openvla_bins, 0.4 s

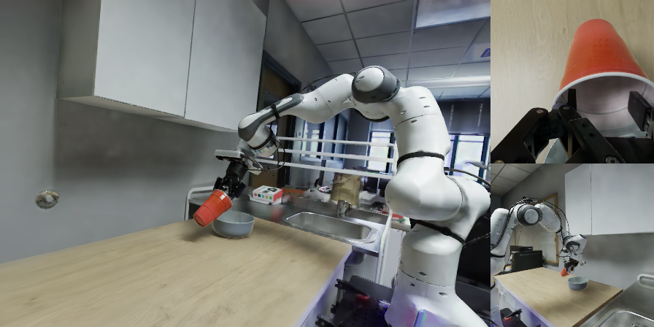R -93 146 890, -42 84 -35, -73 -9 67, 57. Camera 496, 10 -99 -5

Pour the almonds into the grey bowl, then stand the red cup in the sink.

125 128 137 118 138 137 165
